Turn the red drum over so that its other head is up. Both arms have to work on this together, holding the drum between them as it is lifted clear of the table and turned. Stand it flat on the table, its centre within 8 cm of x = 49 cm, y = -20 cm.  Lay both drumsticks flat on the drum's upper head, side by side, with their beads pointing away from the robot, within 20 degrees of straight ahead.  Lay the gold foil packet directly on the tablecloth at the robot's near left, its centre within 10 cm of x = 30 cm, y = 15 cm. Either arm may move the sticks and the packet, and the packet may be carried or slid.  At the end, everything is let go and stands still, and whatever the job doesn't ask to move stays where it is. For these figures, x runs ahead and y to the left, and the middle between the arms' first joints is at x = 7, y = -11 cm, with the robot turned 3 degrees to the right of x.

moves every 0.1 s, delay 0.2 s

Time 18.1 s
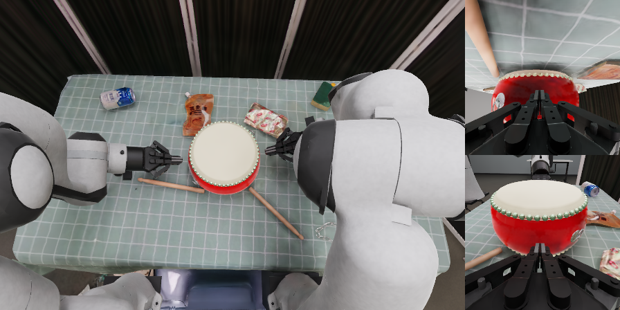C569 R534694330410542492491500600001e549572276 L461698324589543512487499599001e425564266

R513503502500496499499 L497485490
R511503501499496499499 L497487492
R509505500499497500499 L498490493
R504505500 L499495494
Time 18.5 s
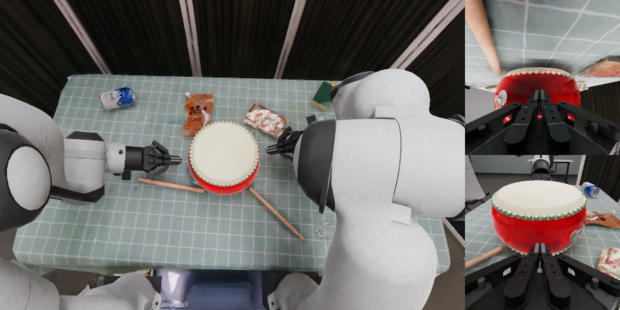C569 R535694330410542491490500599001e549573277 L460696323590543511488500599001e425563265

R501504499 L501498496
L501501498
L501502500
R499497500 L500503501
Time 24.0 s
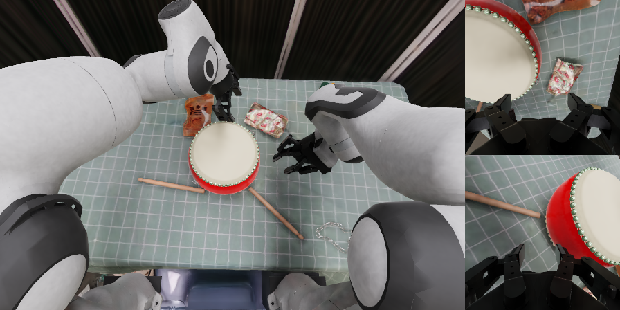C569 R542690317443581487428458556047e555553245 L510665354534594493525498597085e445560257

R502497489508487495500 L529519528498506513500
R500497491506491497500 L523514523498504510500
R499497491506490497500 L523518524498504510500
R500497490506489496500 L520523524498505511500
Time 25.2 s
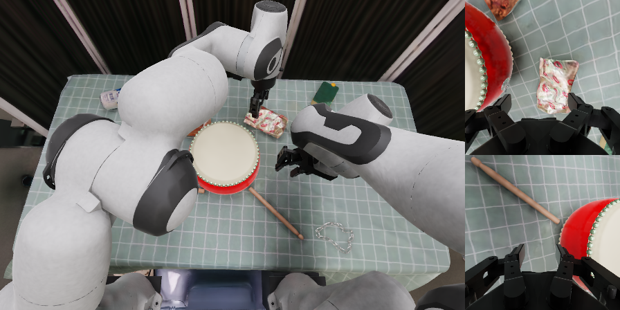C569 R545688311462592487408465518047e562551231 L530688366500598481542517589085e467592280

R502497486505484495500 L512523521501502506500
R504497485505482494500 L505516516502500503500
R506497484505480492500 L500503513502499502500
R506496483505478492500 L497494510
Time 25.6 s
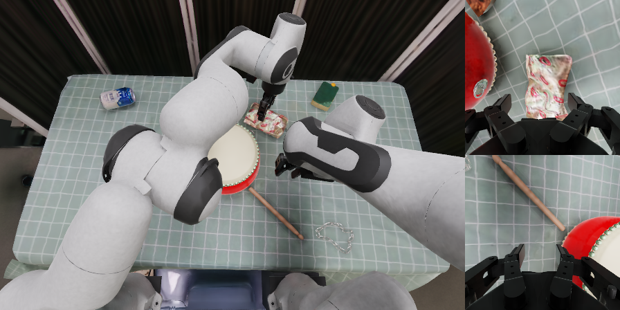C569 R545687308472595487404471499047e565550225 L535700369492597479545522587085e473609285

R506496482505477492500 L497488509
R506496482504477492500 L497487507
R506496482503477492500 L497488507
R506497481502477491500 L497490506
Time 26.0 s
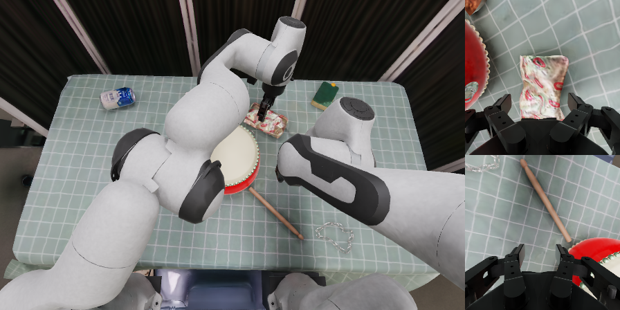C569 R547685304485598488405482475047e566550219 L535700370492598479545522587085e474614286

R507497481500476491500 L498492505
R507497480499478492500 L499495503
R507497483498483494500 L500498501
R507498485497485494500
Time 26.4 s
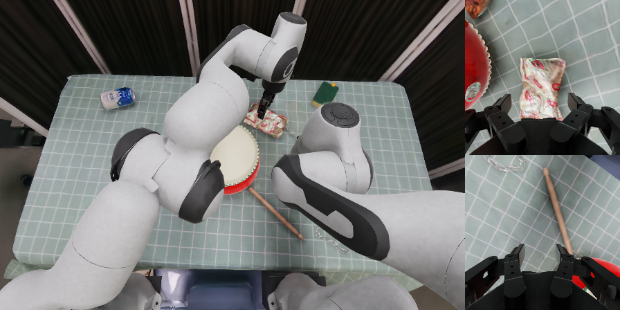C569 R548684301498599490413493452047e567551213 L534698371491598481544521587085e474614286

R508498485496486494500
R508498485496485494500
R508498485496486494500
R508498486496487494500
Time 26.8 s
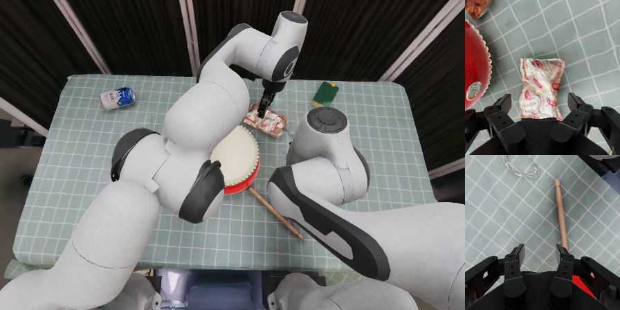C569 R548683298506599490421499439047e568551210 L534698371491598481543521588085e474614286

R507499488496492496500
R506500490497495498500
R506501492497498499500
R506501493497499499500
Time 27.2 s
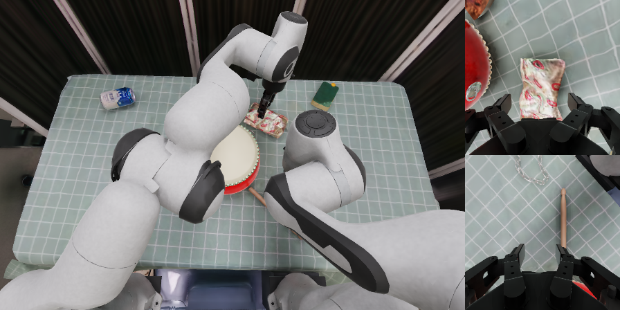C569 R549682296511599490428501431047e568551208 L534698371491598481543521588085e474614286

R506501493497500500500
R506501494497500500500
R505501495
R503500497
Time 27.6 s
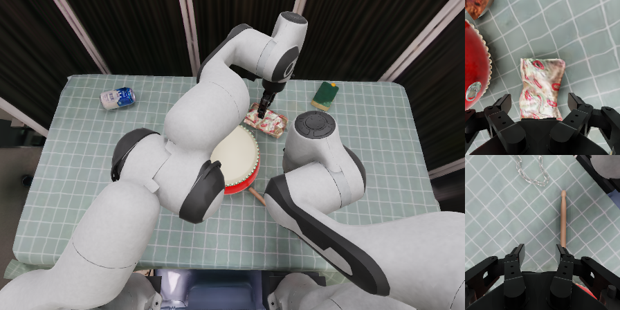C569 R549682295512599490428501430047e568551208 L534698371491598481543521588085e474614286

R501500498
hold
hold
hold
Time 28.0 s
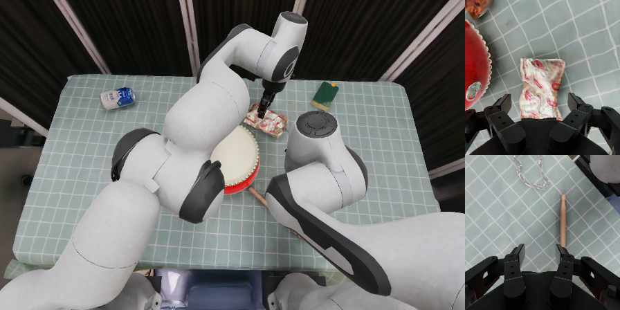C569 R550682294512599488428500430047e568551208 L534698371491598481543521588085e474614286

hold
hold
hold
hold
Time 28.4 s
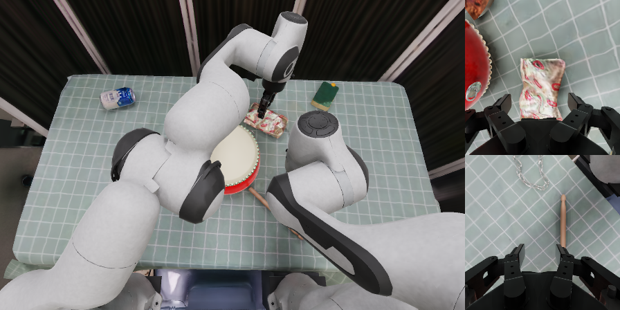C569 R551682294512599488428500430047e568552208 L534698371491598481543521588085e474614286

hold
L501502499500502500500
L502505499500504500500
L501514497500505500500
L501522495500506500500
L501522495500505499500
L500522495500504499500
L499519496500503499500
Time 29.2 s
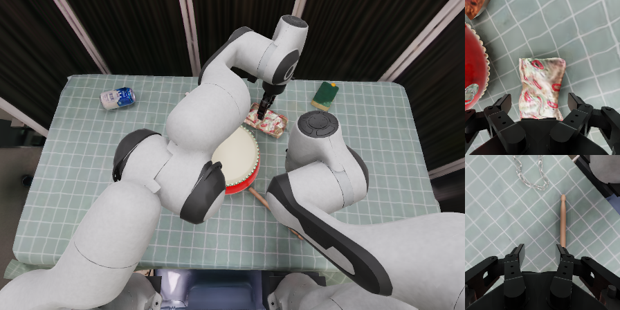C569 R550682294512599488428500430047e568552208 L535702371490598481546522586085e474615286

L498516496
L498513496
L499512497
L499509496
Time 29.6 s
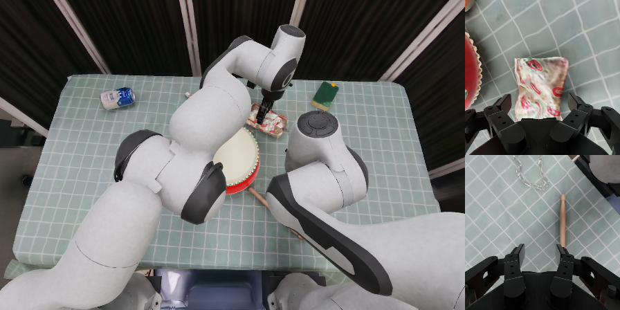C569 R550682294512599488428500430047e568552208 L534707370490598481546521586085e475615286

L499509497
L499509497
L499510497
L500508497
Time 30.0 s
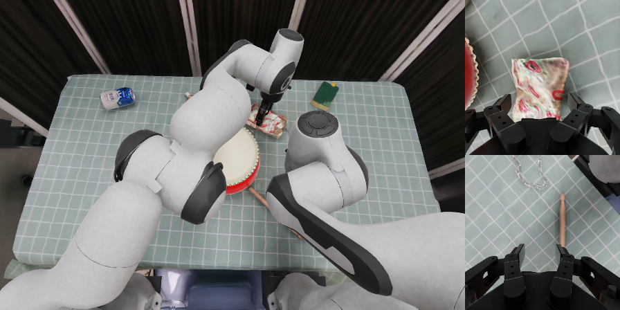C569 R550682294511599488428500430047e568552208 L534709369490598481546521586085e475615286

L500506498
L500503498
L501502498
L501502498
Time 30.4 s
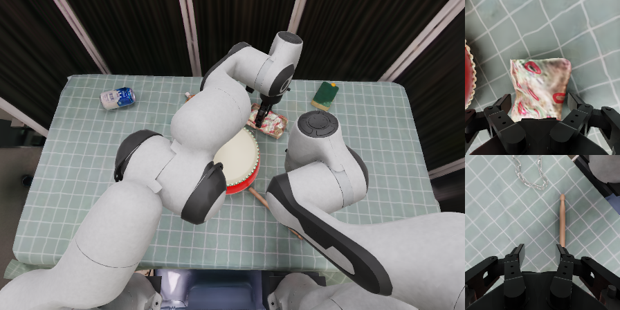C569 R550682294511599488428500430047e568552208 L534711369490598481546522586085e475615286

L501502498
L500501498
hold
hold
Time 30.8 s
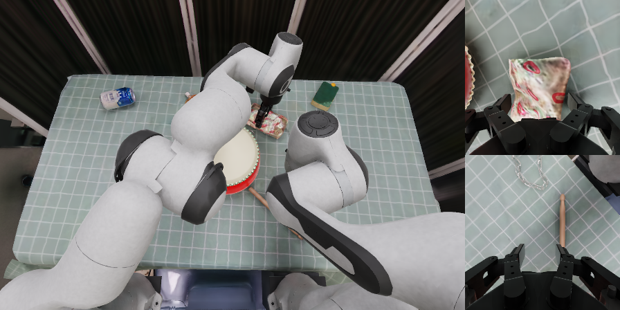C569 R550682294511599488428500430047e568552208 L534712369490598481548521585085e475615286

L500498499
L500498499
L500497499
L500497499
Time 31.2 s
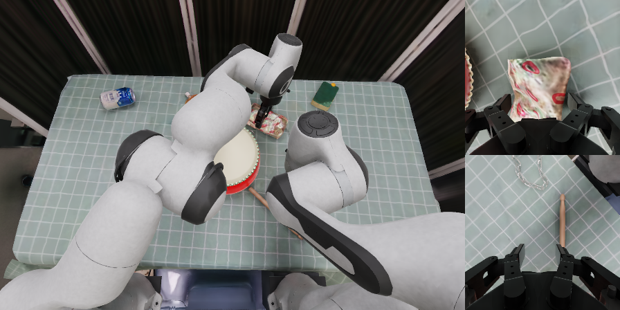C569 R550682294511599488428500430047e568552208 L534712369490598481548521585085e475615286

R495505498 L500497499500500500460
R490509497 L500498499500500500460
R480519493500499499500 L500494499500500500460
R472528490 L499492498499500500460
R471532488 L499491498499500500460
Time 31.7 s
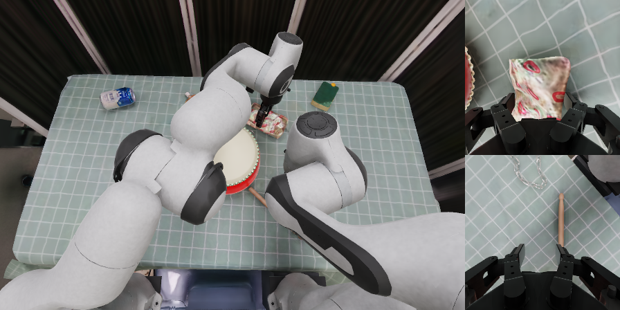C569 R548683294510599488429499430047e568551209 L534711369490598482548520585072e475614286

R473539488 L499478498499500500460
R476544490499500497500 L498465498499500501460
R479545491498500497500 L497459497
R488546493498500497500 L494452495
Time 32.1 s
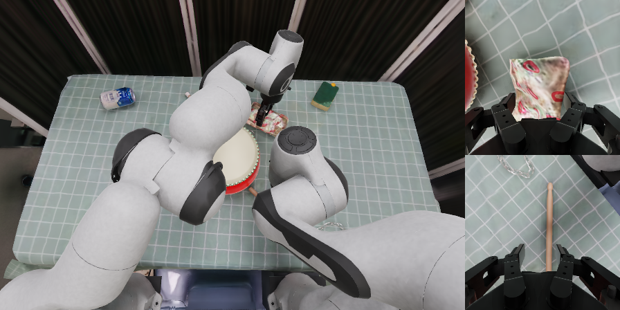C569 R539691290510599490430499429047e565551214 L534707369491598482549520585072e474611285

R496546495498501497500 L492450493
R501546497498501497500 L489450491
R503536498498501497500 L490464492
R503529498498501497500 L487465490
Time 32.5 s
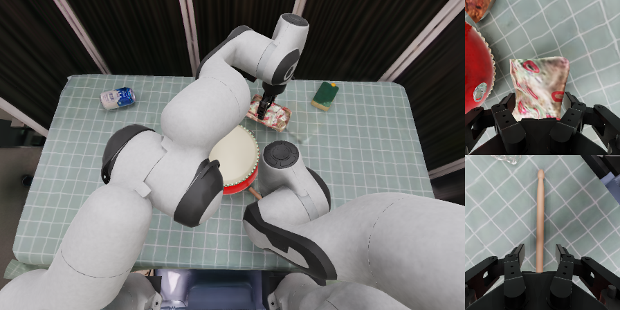C569 R535702288510599489430499429047e558550225 L534693369491598482549520585071e473604283

R502524499 L484465488499499501490
R501522501 L481460486
R501518502 L484468488
R501514502 L478471483
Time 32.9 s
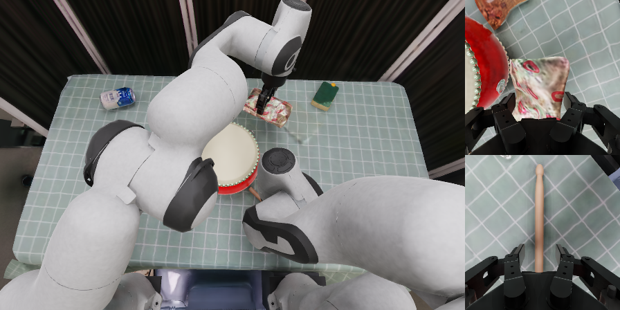C569 R536708286511599488429499429047e553551233 L531682367491598483548520585071e471595280

R500511502 L472475478
R500509502 L466477473
R499508503 L473482479
R499508503 L470486477
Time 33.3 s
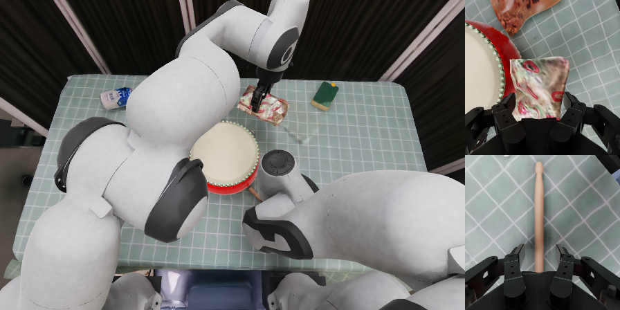C569 R536709286511599488429499430047e551551236 L525674362490598482548521585071e467585276

R499508503 L467491475
R500507503 L462494472
R500505502 L470496478
R500502501 L468495477500499499490
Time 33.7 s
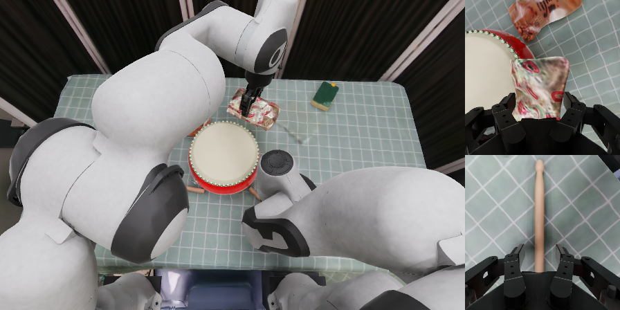C569 R536711287512599488429500429047e550551237 L516671355489598481548521585071e462575269

L467495476
R499498500 L464496474
R499497499 L472496480
R500497499 L470495479
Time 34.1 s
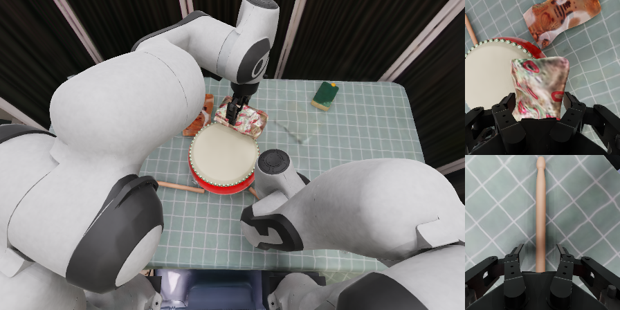C569 R536712287513598487429500429047e548552240 L506671348490598481547522585071e456567263

R500497499 L468495479
R500497499 L464495476501499499490
R500497499 L471495483
R500497499 L469494482
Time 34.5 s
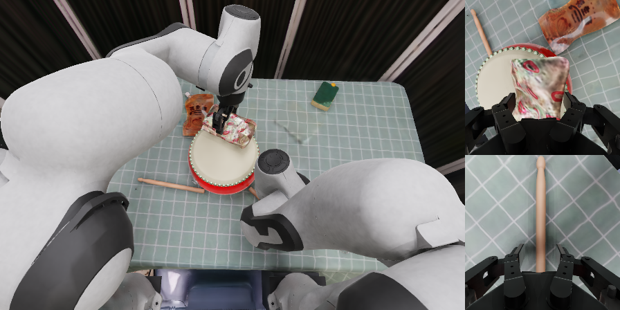C569 R536712287513598487429500429047e548552240 L497671341490597480547522586071e451561256

R500497499 L468494481
R500497499 L464494478
R500498498 L472494484
R501499497 L470493483
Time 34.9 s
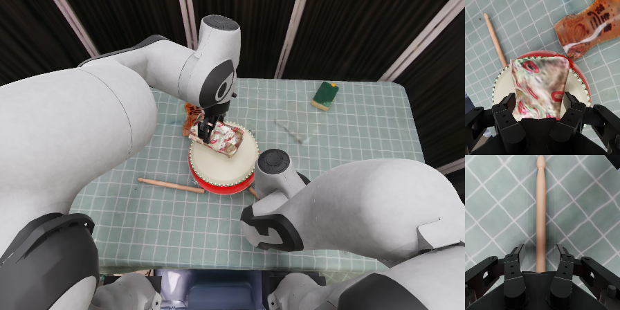C569 R536712287513598488429500429047e549552240 L489672334491597479546523586071e446557251

R501499497 L468493483
R501500497 L463493480
R501500498 L471493486
L470492485
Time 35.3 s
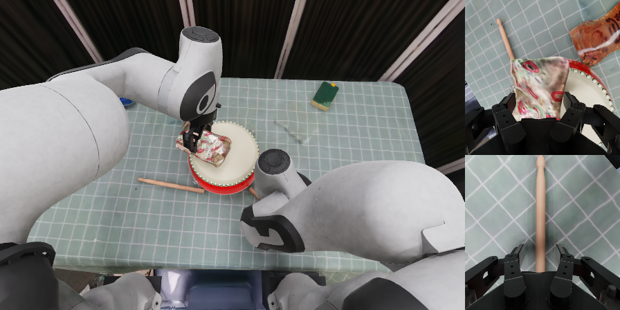C569 R536711287512599488429500429047e549552239 L479672327491597479546523586071e441554244

L468492484503499500490
L464492481
L471492487
L470491486
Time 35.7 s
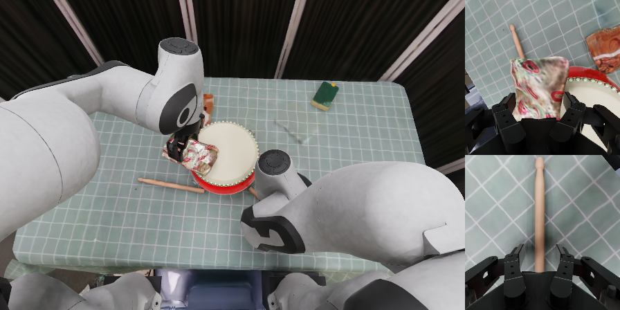C569 R536711287512598488429500429047e549552239 L469672319491597479546523586071e435551236

L468491485
L463492482
L471492488
L469491487
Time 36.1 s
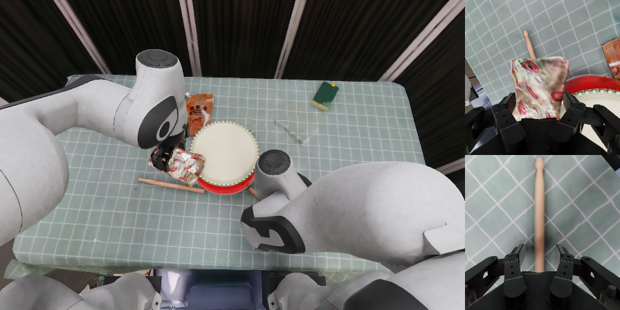C569 R536711287512598487429500429047e549552239 L460672312491597479545523586071e430550228

L467490485
L463491483
L470490488
L469491487503499500490
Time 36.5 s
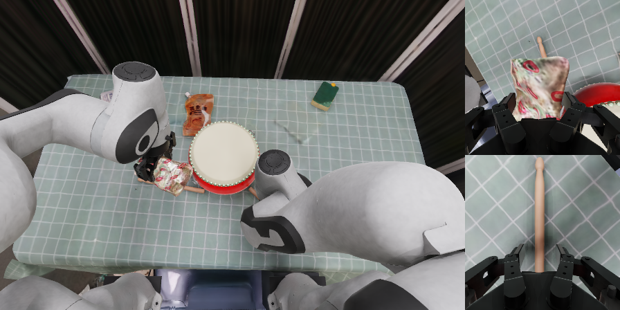C569 R536711287512598487429500429047e549552239 L452672306491597479545523586071e426550222

L467492486503499500490
L462494483503499500490
L469493489
L469499488503499500490
